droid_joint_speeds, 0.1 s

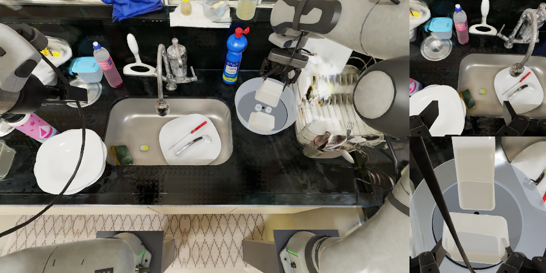R joints 3 35 0 -89 8 104 -162, 600 -241 270, -35 14 -93, 35 94 1, 76. L joints 6 -62 6 -161 0 127 7, 352 363 536, 48 -2 -88, 3 -100 4, 88. Camera 67 56 953, 42 -3 -91, -1 -100 2

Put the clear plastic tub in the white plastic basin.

[0.03, 0.03, -0.01, -0.03, 0.00, 0.05, 0.00, 0.59, 0.00, 0.00, 0.00, 0.00, 0.00, 0.00, 0.00, 0.00]
